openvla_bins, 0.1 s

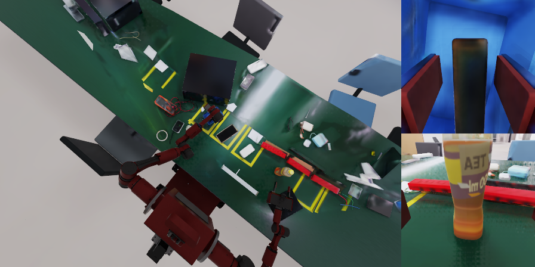R 584 374 1291, 31 -90 31, 95 31 -5, 92. L 115 -147 1477, 15 5 99, 70 70 -14, 40. Camera 1472, 0 -19 -98

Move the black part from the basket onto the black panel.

128 128 128 128 128 128 254 128 128 129 128 128 128 109
